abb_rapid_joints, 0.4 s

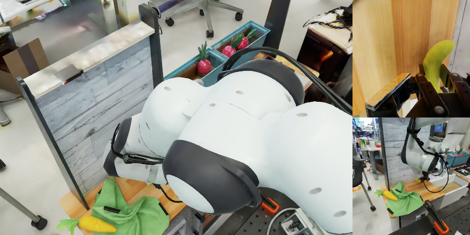R joints 15 64 -11 -98 62 181 38, 664 -40 34, 34 -10 -93, 94 6 34, 27. Camera 182 290 910, 48 -43 -76, -67 -74 0
MoveAbsJ [15.1,63.9,-10.6,-97.7,61.7,180.7,37.9], vmax, fine, tool0;
g_MoveTo 27.4;

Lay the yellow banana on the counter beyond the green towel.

MoveAbsJ [16.3,66.5,-12.2,-94.6,61.2,178.7,40.3], vmax, fine, tool0;
g_MoveTo 0.0;
